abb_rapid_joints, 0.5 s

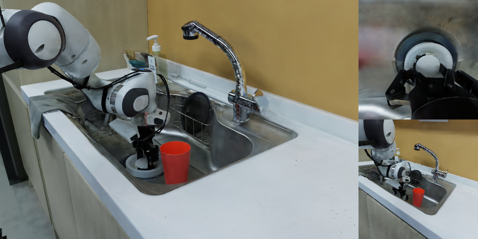R joints 26 70 -4 -67 5 138 22, 670 300 74, 0 1 -100, 3 100 1, 73. Camera 183 -538 663, 56 73 -40, 79 -61 0
MoveAbsJ [26.3,70.0,-3.6,-67.5,5.0,137.7,22.3], vmax, fine, tool0;
g_MoveTo 73.3;

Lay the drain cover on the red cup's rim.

MoveAbsJ [27.9,49.5,-7.5,-83.2,7.0,132.3,33.3], vmax, fine, tool0;
g_MoveTo 33.6;
